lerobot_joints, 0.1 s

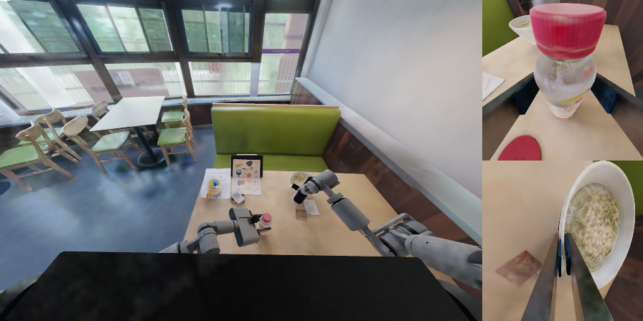R joints -61 70 57 -86 6 81 -20, 555 -369 111, 49 -21 -85, 61 -60 51, 4. L joints -88 -102 153 -87 -4 37 13, 346 -125 149, 30 -82 -50, -94 -34 -1, 61. Torso joints 311. Base. Camera 57 1 843, 73 0 -68, 1 -100 1
{"right_j1.pos": -60.5, "right_j2.pos": 70.2, "right_j3.pos": 57.4, "right_j4.pos": -85.5, "right_j5.pos": 6.2, "right_j6.pos": 80.9, "right_j7.pos": -19.8, "right_grip.pos": 4, "left_j1.pos": -88.2, "left_j2.pos": -101.9, "left_j3.pos": 152.6, "left_j4.pos": -87.0, "left_j5.pos": -3.9, "left_j6.pos": 37.2, "left_j7.pos": 13.1, "left_grip.pos": 65, "t1.pos": 311.0, "forward.pos": 0.0, "left.pos": 0.0, "turn_left.pos": 0.0}

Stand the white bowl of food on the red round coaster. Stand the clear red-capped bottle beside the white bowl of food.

{"right_j1.pos": -59.8, "right_j2.pos": 69.8, "right_j3.pos": 57.6, "right_j4.pos": -87.1, "right_j5.pos": 6.8, "right_j6.pos": 82.7, "right_j7.pos": -20.0, "right_grip.pos": 0, "left_j1.pos": -88.2, "left_j2.pos": -102.0, "left_j3.pos": 152.9, "left_j4.pos": -89.2, "left_j5.pos": -3.3, "left_j6.pos": 39.4, "left_j7.pos": 12.4, "left_grip.pos": 54, "t1.pos": 311.0, "forward.pos": 0.0, "left.pos": 0.0, "turn_left.pos": 0.0}
